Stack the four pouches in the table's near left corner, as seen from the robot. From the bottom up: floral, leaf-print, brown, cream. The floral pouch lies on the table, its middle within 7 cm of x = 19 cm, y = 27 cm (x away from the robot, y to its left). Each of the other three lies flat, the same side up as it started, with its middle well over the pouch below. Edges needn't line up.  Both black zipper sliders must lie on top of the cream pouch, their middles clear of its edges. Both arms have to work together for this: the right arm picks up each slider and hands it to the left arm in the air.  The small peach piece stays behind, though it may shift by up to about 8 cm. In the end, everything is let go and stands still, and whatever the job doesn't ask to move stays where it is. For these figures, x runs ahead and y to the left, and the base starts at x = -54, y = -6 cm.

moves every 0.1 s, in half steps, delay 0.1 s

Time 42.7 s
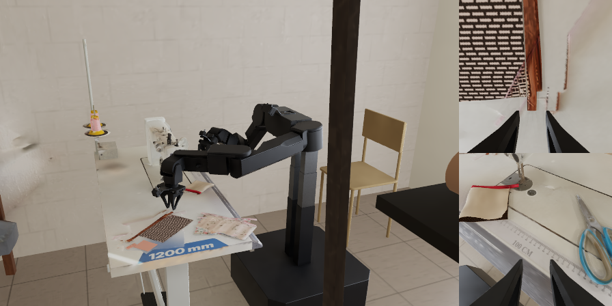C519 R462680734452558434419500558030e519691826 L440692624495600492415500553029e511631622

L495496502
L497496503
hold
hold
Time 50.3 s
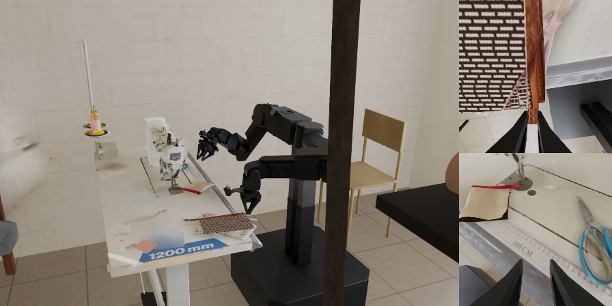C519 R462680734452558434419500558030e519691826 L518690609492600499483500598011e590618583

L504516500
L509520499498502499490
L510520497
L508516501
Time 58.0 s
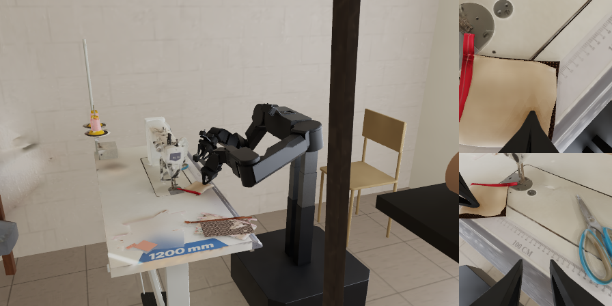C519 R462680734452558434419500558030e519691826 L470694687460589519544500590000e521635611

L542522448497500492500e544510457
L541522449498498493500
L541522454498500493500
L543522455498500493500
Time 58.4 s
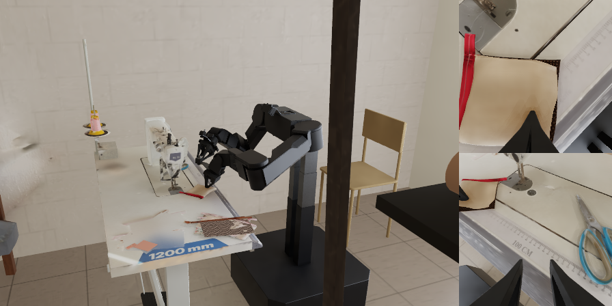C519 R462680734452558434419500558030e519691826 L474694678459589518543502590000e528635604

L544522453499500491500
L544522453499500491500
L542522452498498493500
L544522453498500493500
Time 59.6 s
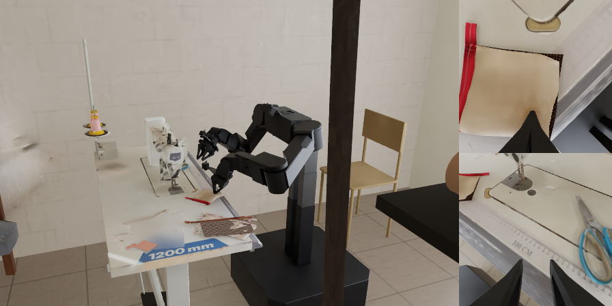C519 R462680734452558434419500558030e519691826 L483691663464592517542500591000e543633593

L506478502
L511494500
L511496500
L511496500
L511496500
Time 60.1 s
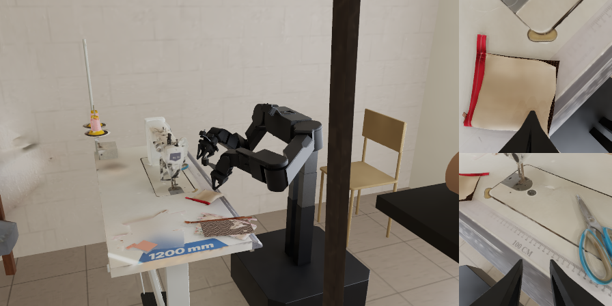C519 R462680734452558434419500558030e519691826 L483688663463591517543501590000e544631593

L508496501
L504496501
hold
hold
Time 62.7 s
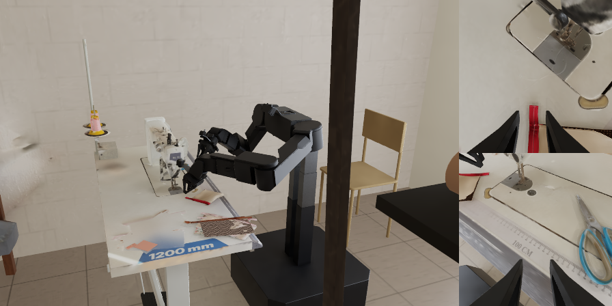C519 R462680734452558434419500558030e519691826 L453688656455586523546501589029e535633598

L494516498
L494516498
L494516500
L494516498
L496512500
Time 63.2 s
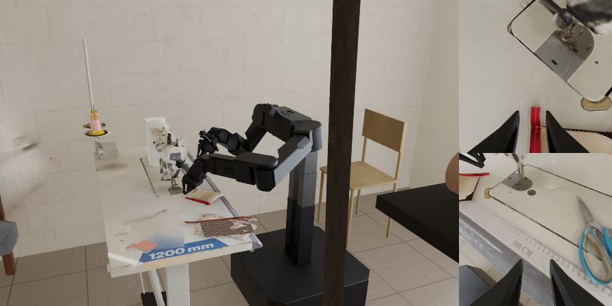C519 R462680734452558434419500558030e519691826 L452689656455586523546501589029e535633598

L497506501
hold
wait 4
L504506501
L506512502
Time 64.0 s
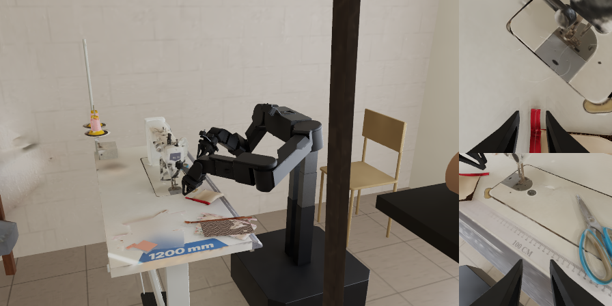C519 R462680734452558434419500558030e519691826 L452690656455586522546501589029e534634599

L509516504
L510514506
L509514505
L507516503
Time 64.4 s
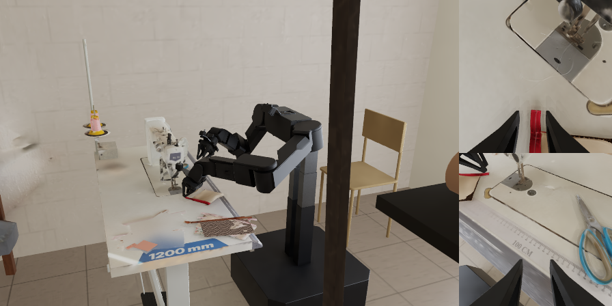C519 R462680734452558434419500558030e519691826 L452692656455586522545501589029e534635599

L507518503
L507520503
L507518505
L505518504
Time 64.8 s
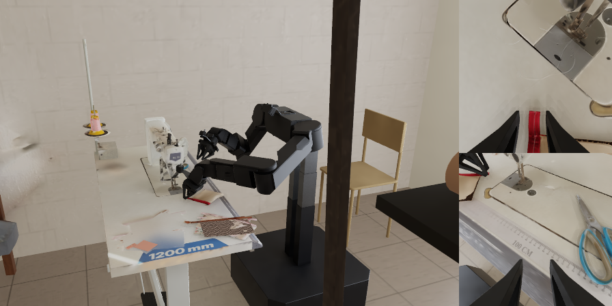C519 R462680734452558434419500558030e519691826 L452695656455586522545501589029e534637599

L503518503
L504522501
L500500500500500500500
hold
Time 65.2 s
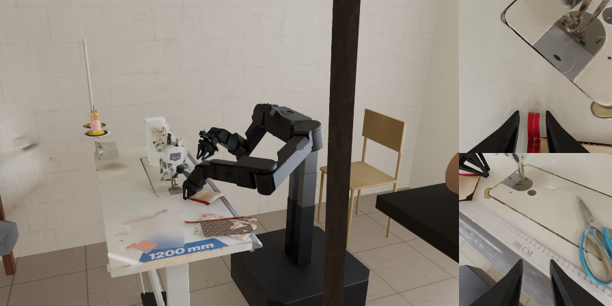C519 R462680734452558434419500558030e519691826 L452695656454586523546501589029e534637599

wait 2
L500502500
L500504500
L500504500500500500471
L500504500500500500471
L501504498500500500484
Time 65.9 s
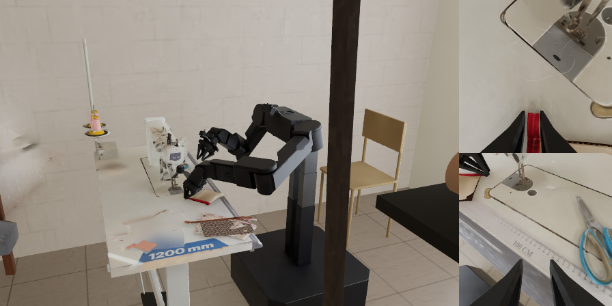C519 R462680734452558434419500558030e519691826 L452695656454586523546501589009e534637599

L503504499500500500491
L501504498500500500492
L503504499500500500492
L501478498
L503450499
L499452502
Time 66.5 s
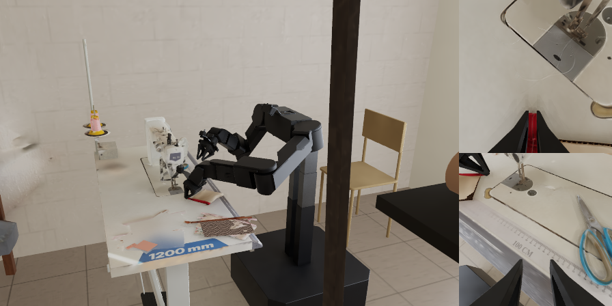C519 R462680734452558434419500558030e519691826 L453695656456587522545500589008e534637599

L494460504500502506492
L500478506
L502482507
L502482507
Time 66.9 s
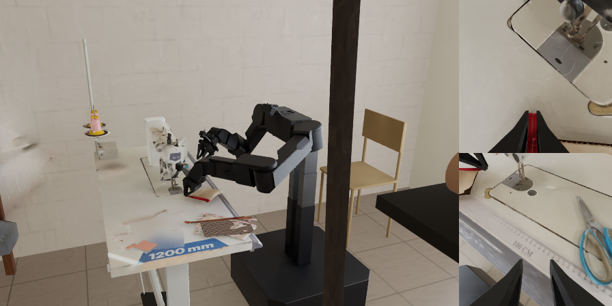C519 R462680734452558434419500558030e519691826 L452692656454586522545501589008e534635599

L502482507
L500484504
L500488500
L501496498
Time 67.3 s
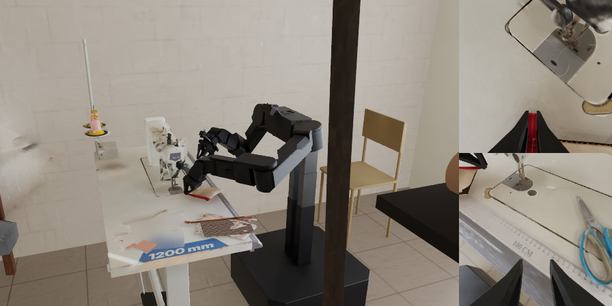C519 R462680734452558434419500558030e519691826 L452690657454586522546502589008e534634599

hold
hold
hold
R488502521500510500500 L509498471
R474504544500522500500 L518498443
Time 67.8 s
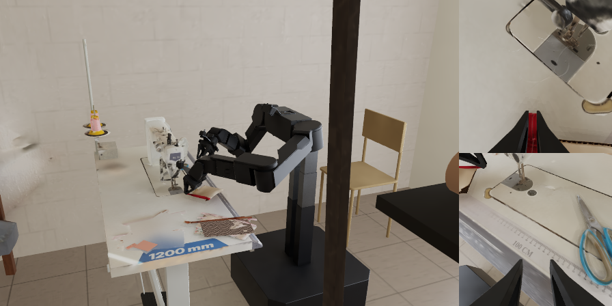C519 R462680734452557434419500559030e519691826 L452690656454586523546502589008e536634598

R469506557500526500500 L521496418
R484506537503516499500 L511498444
R480506540503516499500 L508498452
R475504548502522501500 L512498447
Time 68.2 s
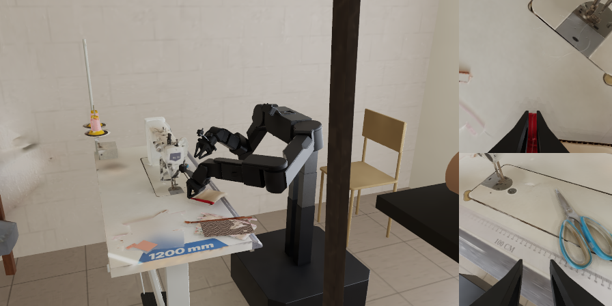C519 R458680741444557440427501569030e523691828 L457689645454586522546502589008e544632593

R469508563502528501500 L515500418501496498492
R483508538501516498500 L506500429501492498492e534508483
R480510541503518499500e514490514 L502500434498492499492e531510486
R473510552503524499500e516490515 L509506437
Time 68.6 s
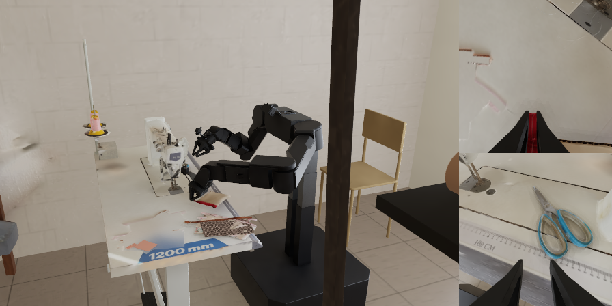C519 R454680749436557448437501578030e526691830 L460687635454586524547501588008e551631589

R471514564503526499500 L521518418
R480512541501516498500 L514522426500490496492
R481512544501518496500 L513518434500492496492
R476510555503524499500 L516516437
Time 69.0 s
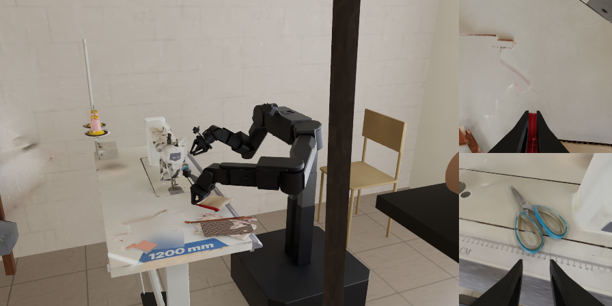C519 R450681758429557458449501586030e529690832 L463686624455586523548501588008e558631587

R472514566503528499500 L520514420
R484516541501518496500 L513512428499490497492
R483514543501518498500 L512510432501492498492e524510492
R482512553501522498500 L515510435e524512494
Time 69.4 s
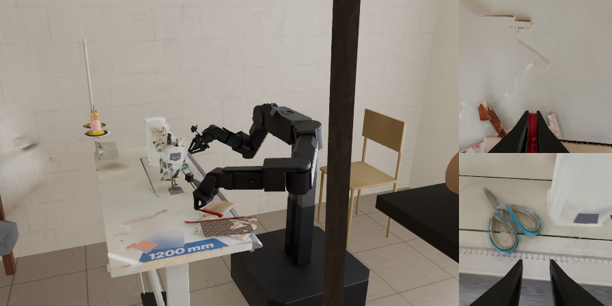C519 R446682766424557468460500592030e531690832 L466686614455586523548501588008e563630585

R476516566501528496500 L518512415501494498492
R485514544501518498500 L518520427500490496492
R486516546499520497500 L517520429500490496492
R482520564499528497500 L520520433
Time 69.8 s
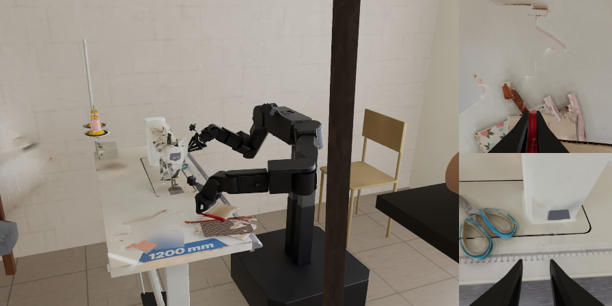C519 R443682776420557479473499596030e532690832 L469686603455586524548501588008e566630584

R480520561500526496500 L517520429499494497492
R483520564500528496500 L512532440499490497492
R482518574501532498500 L507546464499494497492
R487520561499526497500 L507550483
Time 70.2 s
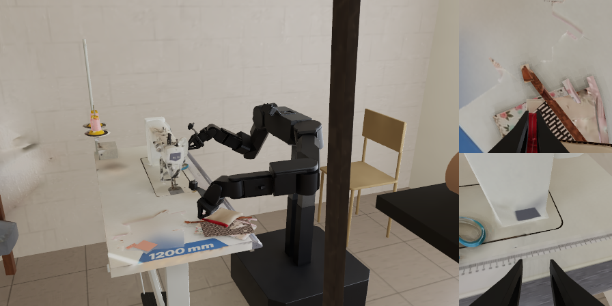C519 R439683787418556493491499600030e533691832 L471687594454586524547501588008e568630584

R488524564500526496500 L507538488500496494492
R487524572500530496500e505498504 L504524489
R487522566500526496500e502496505 L502518494
R489522567501526496500 L503518493499498497522
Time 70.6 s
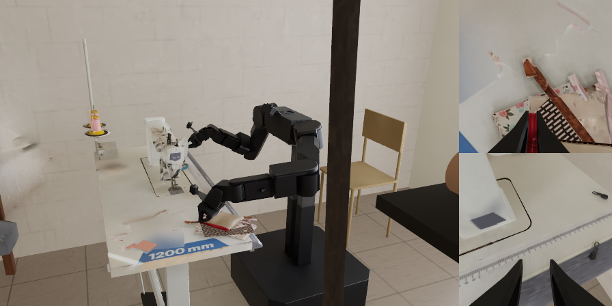C519 R437686798418557507509501600030e534692832 L472690593454586524547501588008e568631584

R489516571501528498500 L502518494499498497522
R490516565501526498500 L505520493500498496518
R493512540501516498500 L504516495
R496512533501514498500 L501502498
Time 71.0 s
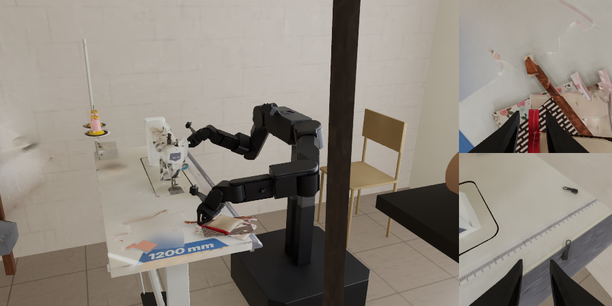C519 R435688809421557520525500597030e535692832 L472691592455586523546501589028e568632584

R494508536500514500500 L499488502
R494508536498514499500 L497480503
R495506530498512499500e494494504 L495476502
R494504526500510500500e493492506 L495472502
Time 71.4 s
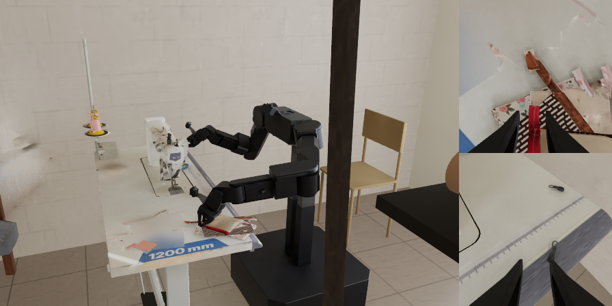C519 R435689815423558527533500594030e535692832 L473691592457587523545500589028e568632584

R494506521501508498500 L495472502e505502498
R496504522501508498500 L497474503e507502498
R494502521502508501500 L494476504
R494502521502508501500 L500486504
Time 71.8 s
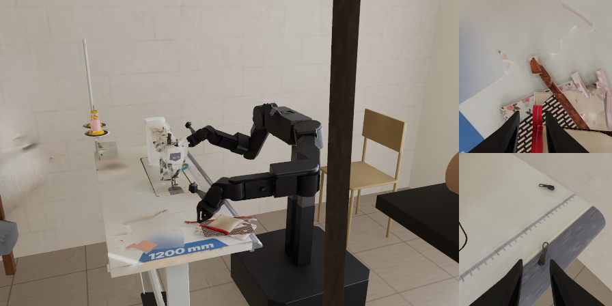C519 R435690818425558530538500593030e534691832 L472687591456587522545500589028e569631584

R494502515500506500500 L500488504
R496500511 L500490504
R495498507 L500492506
R495500507 L500492506
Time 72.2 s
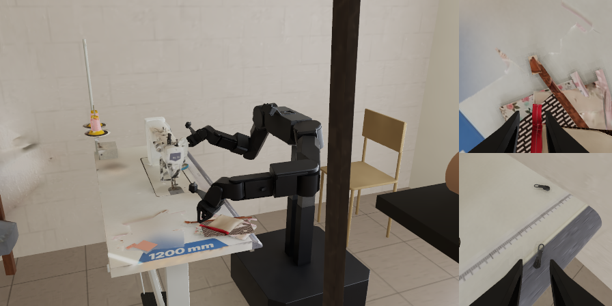C519 R435690820425558532539500592030e534691832 L472687591456587522545500589028e569631584

R495500507 L500492506
R498500506 L500492506
R499500504 L497492507
L498494506
L499494504
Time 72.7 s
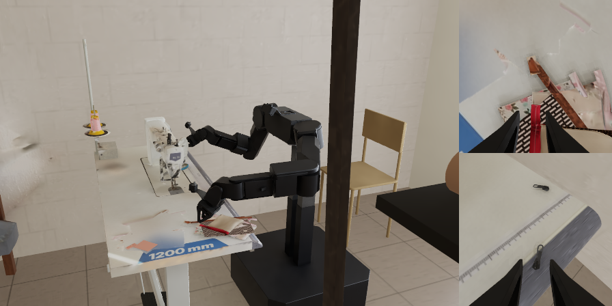C519 R434691820425558532540500592030e534691832 L472687592456587522545500589028e569631584

L499496502
hold
hold
hold
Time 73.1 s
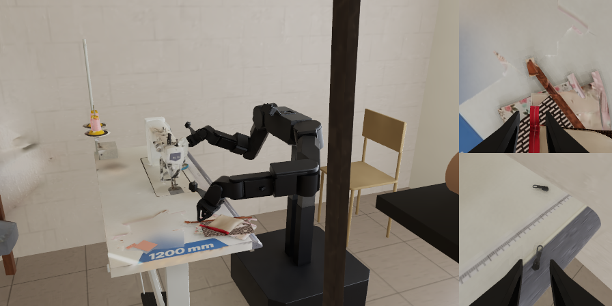C519 R434690820425558532540500592030e534691832 L472686592456587523546500589028e569631584

hold
R497506501
R495512502
R493516502
R496516499
R497516497
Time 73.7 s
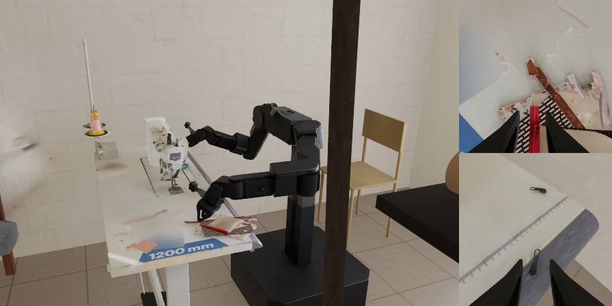C519 R433691822425557534541499591030e534692832 L472686592456587523546500589028e569631584

R500520496
R502526494
R503530493
R505530493
